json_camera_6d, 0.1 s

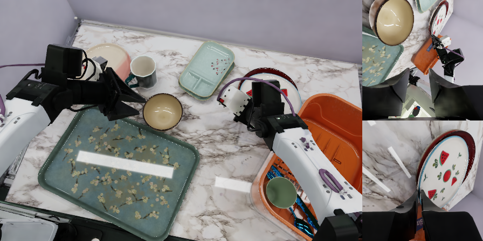R 236 -15 732, 0 -20 98, 49 -86 -17, 6. L -117 -44 610, 74 -4 67, 48 -66 -57, 43. Camera 751, -1 -36 -93
{"right": {"position": [0.236, -0.015, 0.732], "rotation": [-0.874, -0.476, -0.097, 0.486, -0.857, -0.172], "gripper": 0.006}, "left": {"position": [-0.117, -0.044, 0.610], "rotation": [-0.463, -0.749, 0.474, 0.481, -0.662, -0.575], "gripper": 0.043}}

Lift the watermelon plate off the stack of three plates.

{"right": {"position": [0.227, -0.006, 0.722], "rotation": [-0.876, -0.474, -0.089, 0.482, -0.859, -0.172], "gripper": 0.031}, "left": {"position": [-0.117, -0.044, 0.610], "rotation": [-0.464, -0.748, 0.474, 0.482, -0.662, -0.574], "gripper": 0.042}}
